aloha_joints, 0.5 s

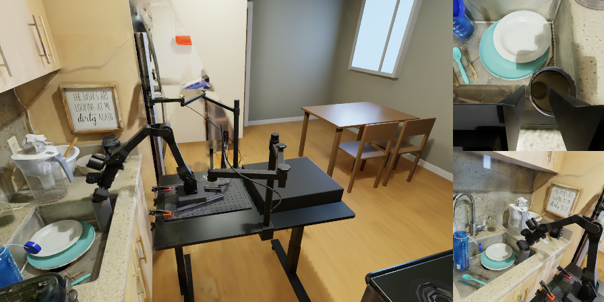R joints 3 106 67 -19 0 1, 447 21 219, 53 2 -85, 3 -100 0, 29. Camera 62 1079 936, -21 -87 -45, -97 23 0
[0.049, 1.847, 1.174, -0.336, 0.008, 0.018, 0.34]

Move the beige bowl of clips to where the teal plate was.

[-0.198, 1.904, 1.465, -0.486, 0.001, -0.170, 0.35]
